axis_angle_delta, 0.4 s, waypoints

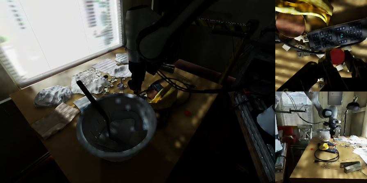R 600 -13 105, -1 1 -100, 21 98 0, 30. Camera 479 472 530, 18 -73 -65, -97 -25 1

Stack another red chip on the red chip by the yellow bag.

position: -18.1 -1.0 -0.3; rotation: -0.05 -0.04 1.00 9.0; gripper: 0.0
